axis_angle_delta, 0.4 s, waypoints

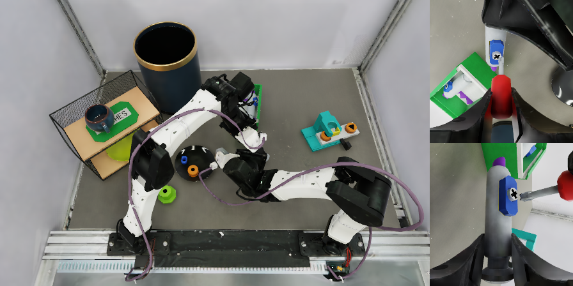R 286 -83 98, 90 -1 -44, 42 -21 88, 32. L 328 -25 167, -8 -41 -91, -60 75 -29, 22. Camera -157 31 965, 48 3 -87, 1 -100 -3

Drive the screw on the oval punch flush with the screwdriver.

right position: 0.0 -0.1 -0.1; rotation: -0.85 0.52 0.08 0.2; gripper: 0.0
left position: 0.4 -0.1 0.0; rotation: -0.67 -0.73 0.12 1.1; gripper: 0.0
